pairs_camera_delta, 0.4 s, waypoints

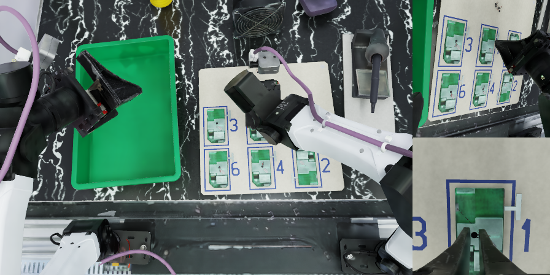R 121 -61 847, 2 -34 94, 100 -5 -4, 5. L -156 -70 659, 49 -46 74, 65 -37 -66, 87. Camera 850, -8 -30 -95

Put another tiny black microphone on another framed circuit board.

R: position x=+4 y=+7 z=+15 rotation rx=-1.6 ry=+1.2 rz=-0.2 grip=-4 | L: position x=+0 y=+0 z=+0 rotation rx=+0.1 ry=+0.0 rz=+0.0 grip=+1
